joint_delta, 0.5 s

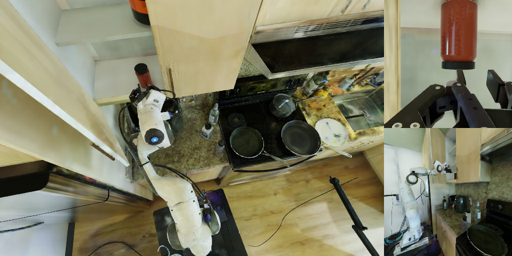R joints -14 -13 18 -89 -3 150 6, 649 67 783, 95 1 -31, -1 100 1, 32. Camera 54 12 1446, 42 -13 -90, -31 -95 0

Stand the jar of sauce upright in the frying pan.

R488559524554435483549551
